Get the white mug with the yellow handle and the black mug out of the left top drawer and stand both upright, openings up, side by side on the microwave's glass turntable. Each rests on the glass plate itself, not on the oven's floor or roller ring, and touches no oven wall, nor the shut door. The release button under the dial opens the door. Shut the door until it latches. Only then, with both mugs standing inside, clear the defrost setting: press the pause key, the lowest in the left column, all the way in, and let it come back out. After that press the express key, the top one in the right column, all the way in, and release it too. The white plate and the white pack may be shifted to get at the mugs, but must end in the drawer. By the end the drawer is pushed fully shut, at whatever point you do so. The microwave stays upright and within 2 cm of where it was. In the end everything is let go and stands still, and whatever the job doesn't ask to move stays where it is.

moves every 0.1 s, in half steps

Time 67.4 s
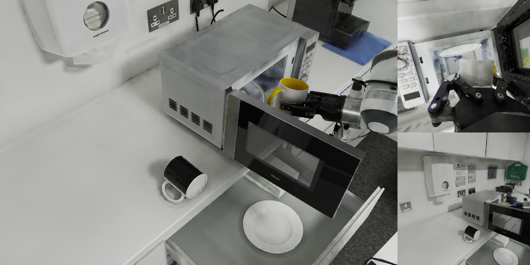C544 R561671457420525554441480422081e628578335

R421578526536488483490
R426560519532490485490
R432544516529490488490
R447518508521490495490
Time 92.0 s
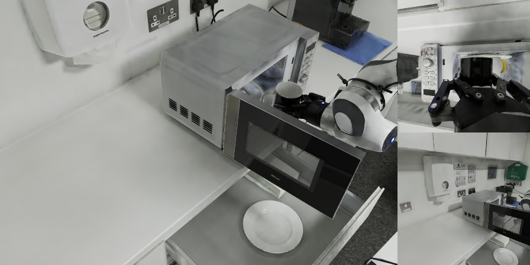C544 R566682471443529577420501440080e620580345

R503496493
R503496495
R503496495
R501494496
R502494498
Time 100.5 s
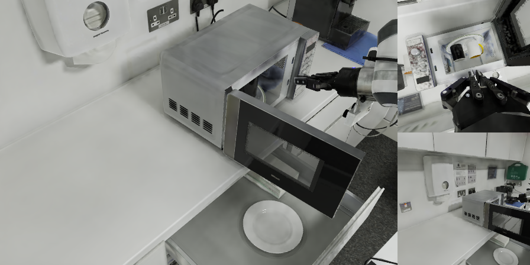C544 R569653459426537556434474429012e649580328

R532372382501502496488
R528386385505504489500
R522404384506508483500
R515420383507510477500
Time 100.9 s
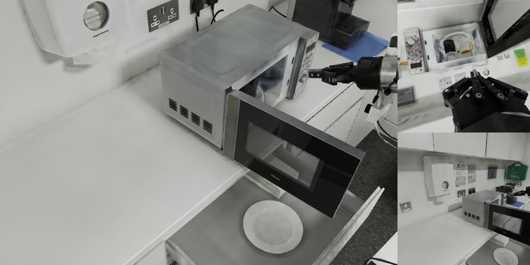C544 R570636442425539553436478426000e661586307

R504438376505512467500
R495450367503512461500
R484470361495516454500
R479486357491520451500
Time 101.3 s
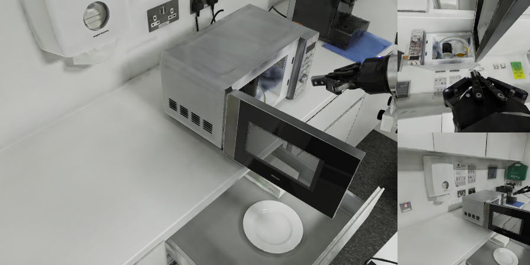C544 R566627420435553554434495425000e651596279

R474510364480528448500
R472528373473534449500
R473542397463540457500e405556433
R471546421459544466500e415520474
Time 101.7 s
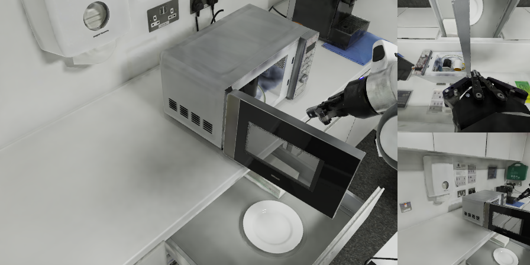C544 R561632401455573552427504431000e639608261

R473544449458542476500
R471542468459538482500
R477522491470528490500
R477506507483520494500
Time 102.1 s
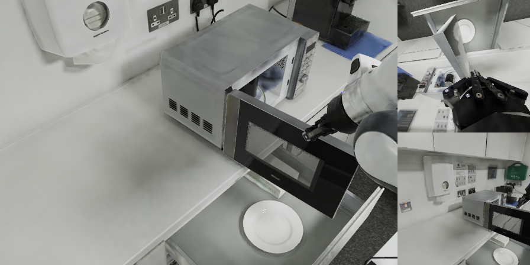C544 R559641391473587542418501443000e632609260

R480494515490514497500
R482490513494510499500
R481488511496508501500
R481486511498508500500
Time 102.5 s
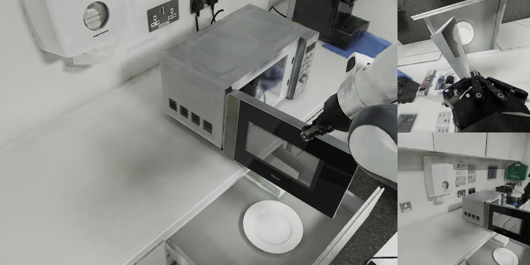C544 R559641392474588540416500445000e631607262

R485488510500508500500
R489492510
R495498505
hold
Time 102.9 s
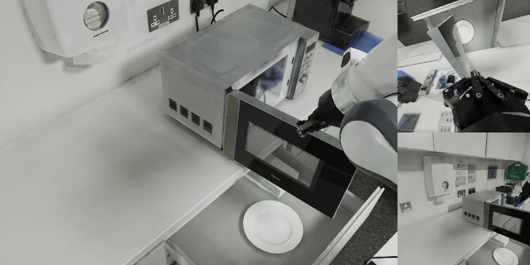C544 R557639393476588541414500448000e628605263

hold
hold
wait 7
R502530498
R502560498
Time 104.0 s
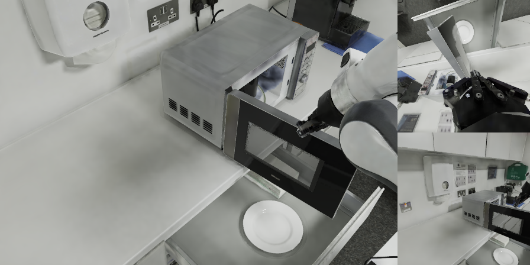C544 R557640393476588540414500448000e628605263

R504582501
R505590507
R519572518507498507500
R532552528511498508500
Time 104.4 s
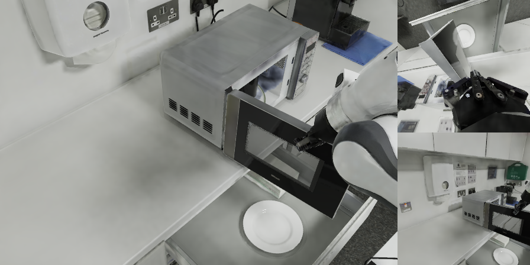C544 R558651393477589539414500449000e629606262

R553530543516494510500
R568514553518492512500
R585506575520492515500
R598506591523490517500
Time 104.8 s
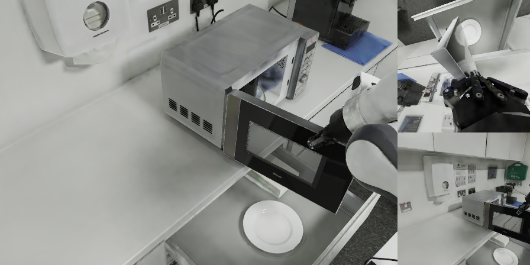C544 R569655401473585545415501448000e631606262

R603508614525490519500
R603512629523492517500
R592514644523492517500
R581518656522490515500
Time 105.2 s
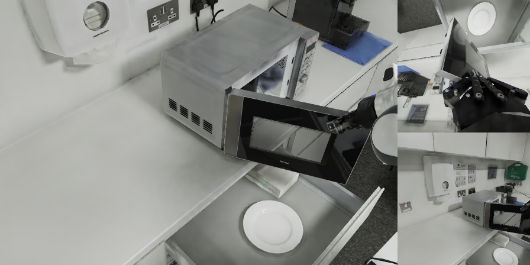C544 R583654417464576553417500444000e635600269

R568520664522488515500
R552522666520486515500
R534520667518484514500
R524518666518486512500
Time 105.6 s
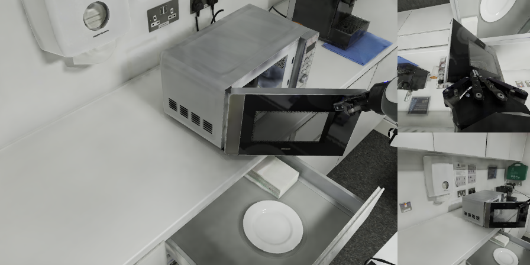C544 R591656436452566558421497438000e642587290

R517518663520488509500
R513518662519490507500
R507518663519492505500
R502516665521492505500
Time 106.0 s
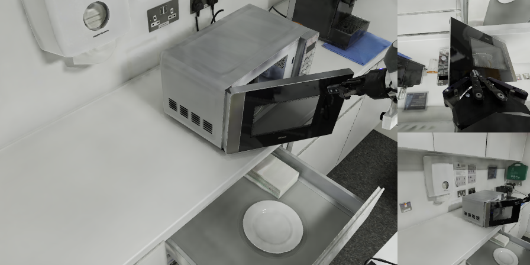C544 R591657455442557559426495433000e647580314

R494516667521492505500
R487516663521490505500
R483516652518492501500
R482518642516494500500
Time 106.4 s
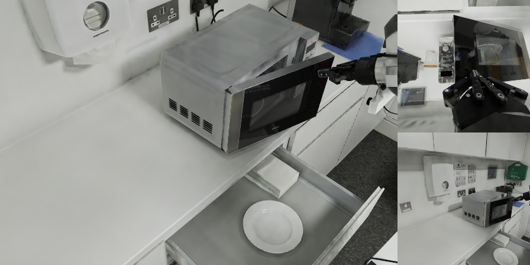C544 R588656474435547560430495429000e638578332

R481518620514496498500
R480520602512498496500
R484518585510500497500
R484516573510502497500
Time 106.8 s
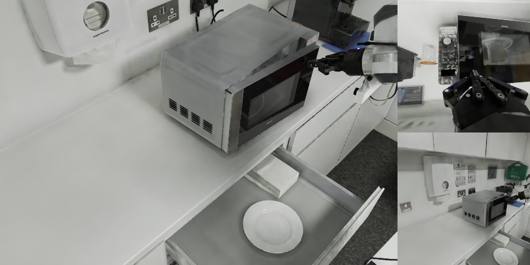C544 R584657485433544560432496427000e628579342

R490514560507502495500
R495514549507502495500
R496512541505502495500
R497512537506502497500
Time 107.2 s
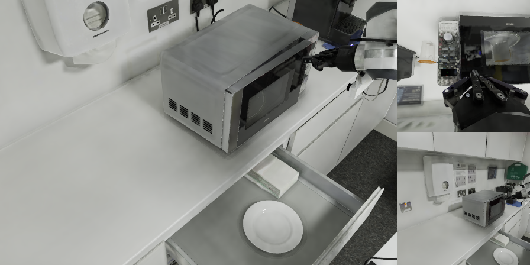C544 R581658491433543561432497427000e623581347

R499512535506502497500
R497512535506502497500
R494512539505502495500
R490512542505502495500
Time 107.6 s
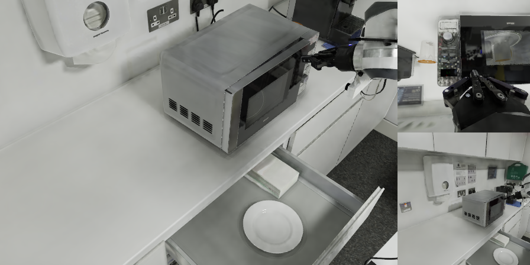C544 R581658492433542561432497427000e622581348

R488512544505502495500
R484510547505502495500
R483510549506502497500
R481510551506502497500
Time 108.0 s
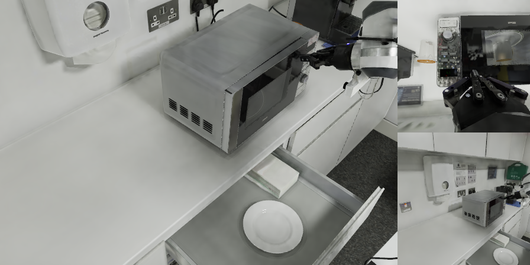C544 R580658493433542561432497427000e621581349

R484510547506502497500
R488510542505502495500
R500500500500500500500
hold
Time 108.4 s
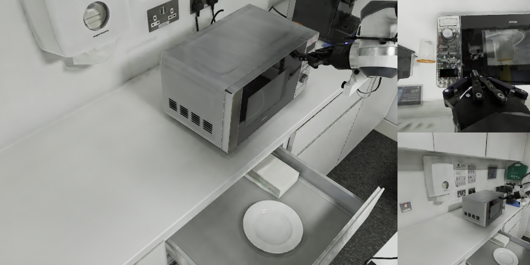C544 R579658494433542561432497427000e620582350

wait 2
R524508484502500500500
R548518471504502497500
R569540472506502497500
R583562474508502497500
R583590500508502499500
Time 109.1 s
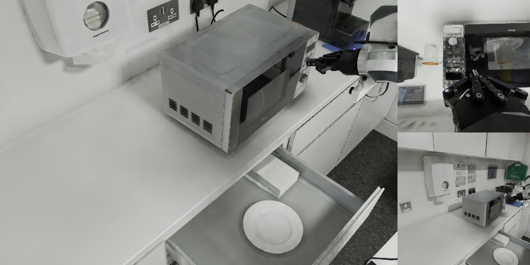C544 R586662492433541562431497427000e621582350

R578614525508502501500
R567620543508502499500
R558624552506502497500
R539592547505502495500
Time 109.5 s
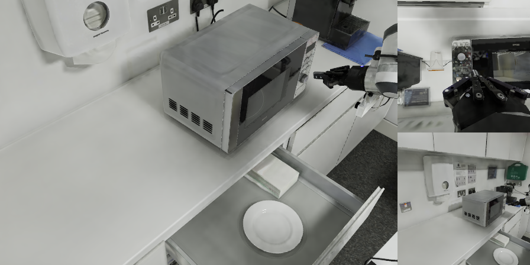C544 R594674494432538563431496427000e619585357

R526558539505502493500
R516528530505502493500
R511512523507502493500
R512506516505502495500
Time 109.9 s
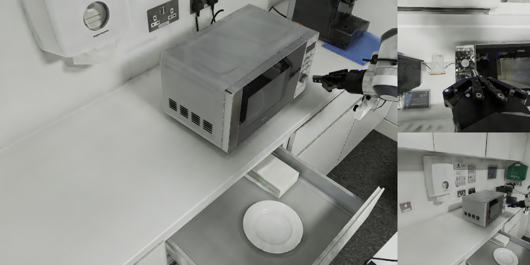C544 R596680497432538562432497427000e615588363

R514508514505502495500
R514512510503502495500
R511512508
R507510505
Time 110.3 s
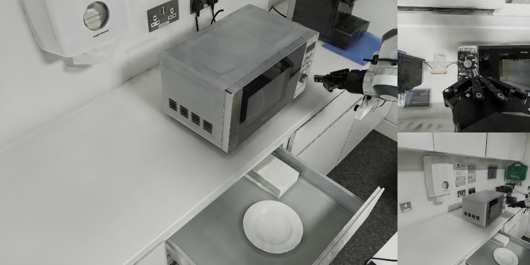C544 R597681498433538564431499428000e615588364

R502504502
hold
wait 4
R489498508
R478498517500500502500
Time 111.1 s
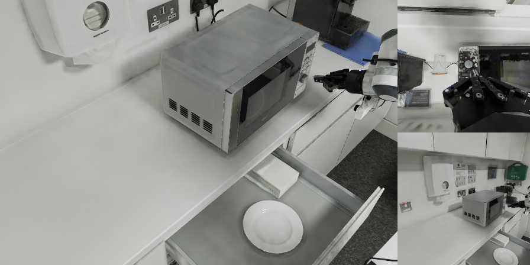C544 R597681499433538564431500428000e615589364

R469498527503502504500
R466502533
R469508535
R474510532
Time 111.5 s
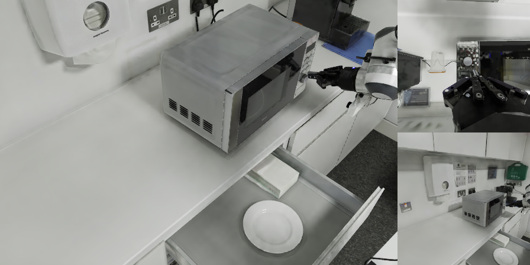C544 R593680502432536564431500428000e613590366

R482510529
R487510524
R491508520
R492506517
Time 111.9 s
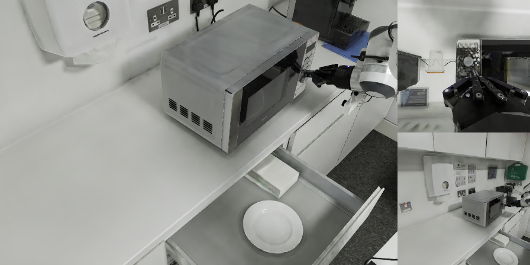C544 R590680505432535564432501427000e611592368

R494506515
R498506512
R497506510
R497506510
R497506510
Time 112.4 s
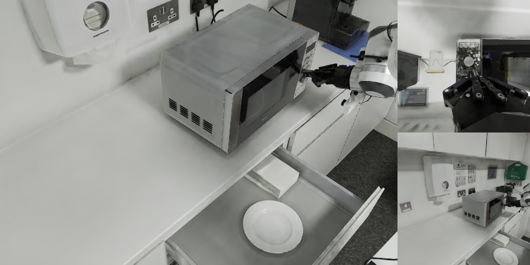C544 R589681505432535564432501427000e611592368

R497506510
R497504508
R495504509
R493502507
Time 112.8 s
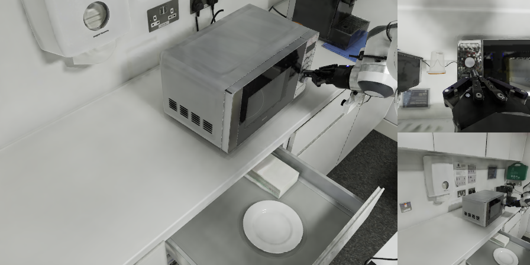C544 R590681506433537565430500428000e611592368

R493500505
R493500505
R493500505
R491500505
R491498505
R490498503
R490498503
R507496493
R521494481
R531474491
R538454501
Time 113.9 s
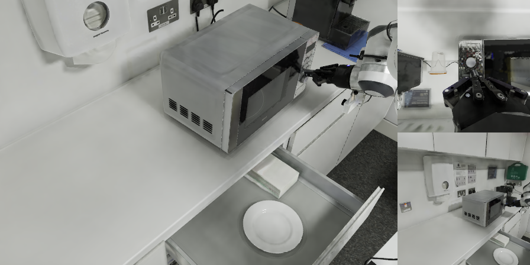C544 R591681507434537566429500429000e611592369

R544434510
R542422514
R535440503
R525458492
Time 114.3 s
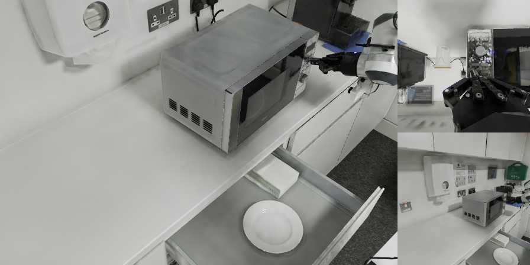C544 R595673512434536566429500430000e613592369

R516480482
R513486478
R513486476
R511488478
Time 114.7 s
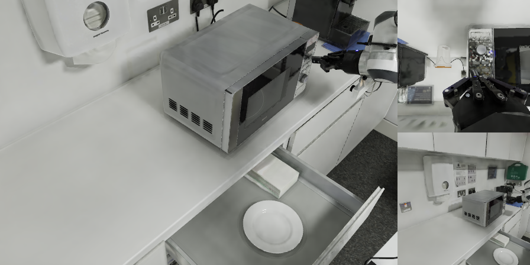C544 R596672512434537566429500429000e613592369

R509490478
R505498479
R501506480
R498510486
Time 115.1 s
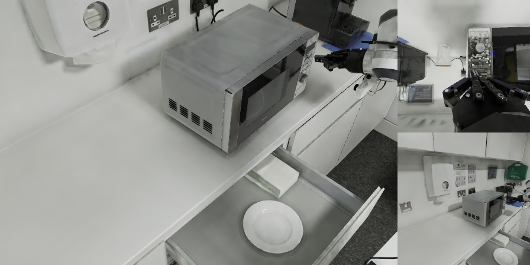C544 R598669510434537565430500429000e615591367

R497508492
R496504499
hold
hold
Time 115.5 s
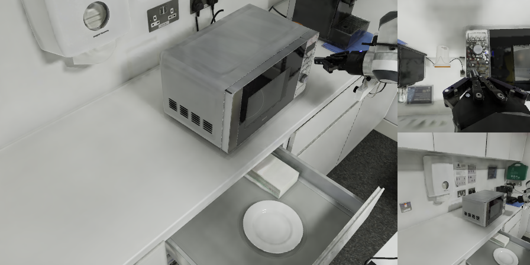C544 R597670509433537564430499428000e615590367

hold
hold
R503500504
hold
hold
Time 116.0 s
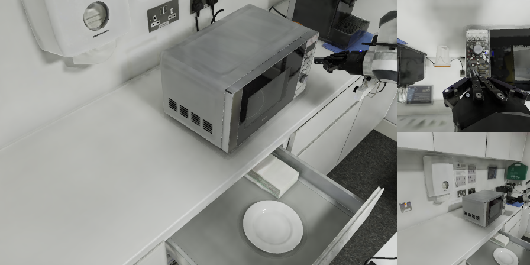C544 R597670509433537565430499428000e615590367

hold
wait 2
R493500509
R488500514
R484500518
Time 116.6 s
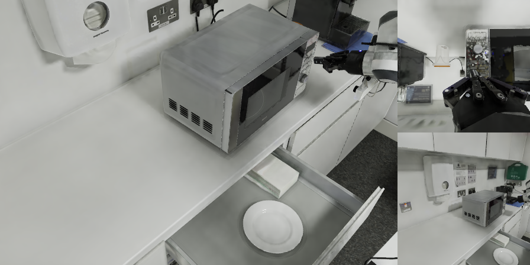C544 R597670509433537564431500428000e615590367

R485500520
R485504522
R487508524
R489510522
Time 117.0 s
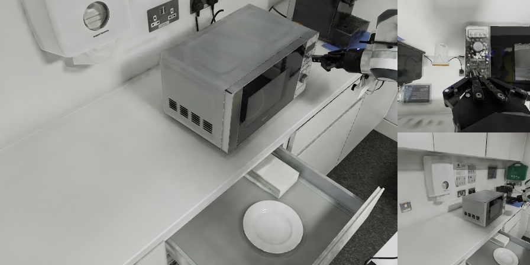C544 R595669510432536564431501427000e614590367

R493510519
R494510517
R494508517
R496508517
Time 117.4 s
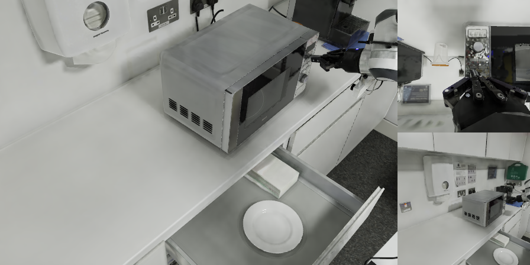C544 R594669510432537564432501427000e614591367

R496508517
R498506514
R498504512
R495500511
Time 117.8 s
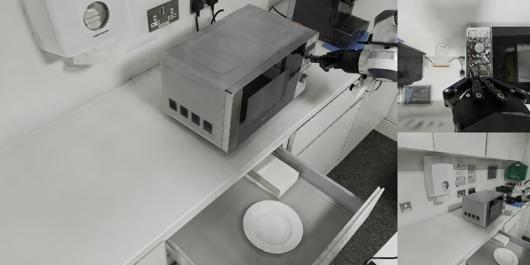C544 R595670511433537564431500428000e613592368

R495498509
R493498507
R493498507
R493498507
R493496507
R493496507
R493496507
R493496507
R493496507
R514496488
R536498467
R559498445
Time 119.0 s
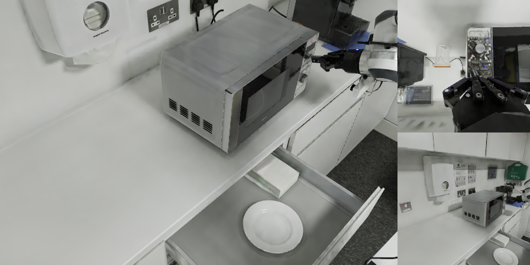C544 R596671511433537565430500428000e614592368

R577498420500498500500
R591502376492492497500
R596504339485486494500
R587510302481482495500
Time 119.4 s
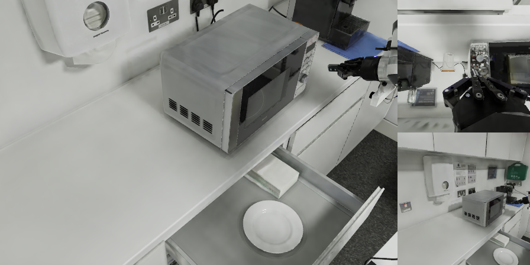C544 R611675502436544563429499429000e620588363

R573518279475482497500
R555530264473480498500
R542542258471480496500
R532552257469482494500
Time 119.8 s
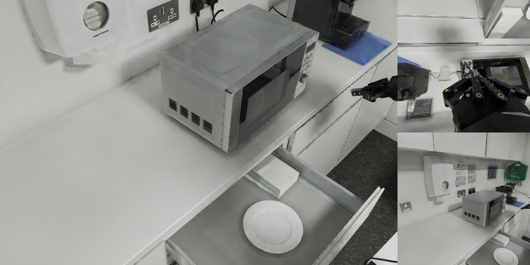C544 R623681475435556551434493425000e631581348

R526558260469484492500
R523566264466484491500
R519570269464486491500
R516576275462486487500
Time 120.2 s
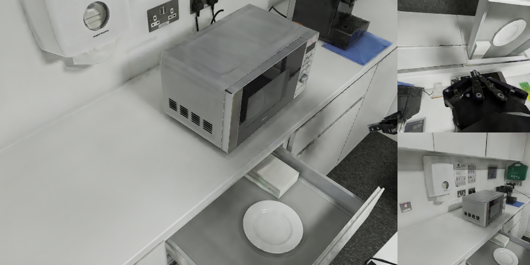C544 R631693446437570535438483423000e639578332

R515582280459486484500
R512592288454484478500
R513602294450484475500
R508612317447482469500
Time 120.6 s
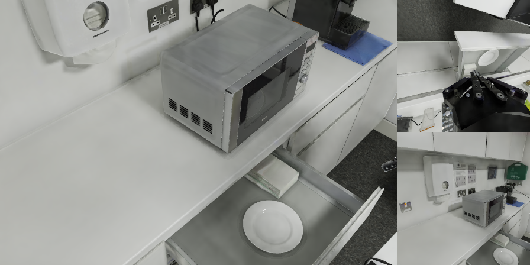C544 R636705422444581516440474425000e641578323

R507618337447478467500
R500624385460482473500
R497632422471486482500
R495634450482490490500
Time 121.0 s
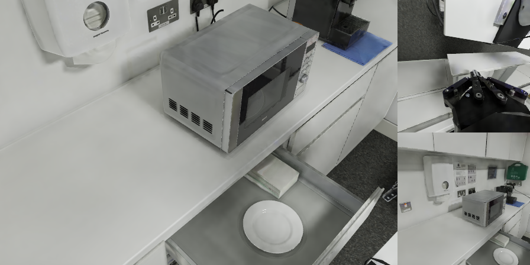C544 R637722405456589495440466427000e638578332

R489634467487492496500
R482604484492492499500
R476576499494494501500
R468542517498496502500
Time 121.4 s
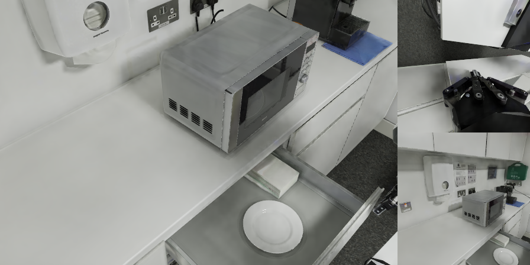C544 R634737405457590491440464429000e632581350

R459520526501498506500
R445508540503502510500
R427500557506504515500
R404496576509508519500
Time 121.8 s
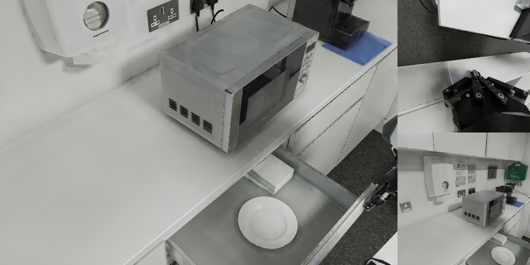C544 R629739412455589494438463431000e629584357

R390496591511510523500
R381496600512512525500
R379496602512512527500e455528549
R381496602514512526500e455530549
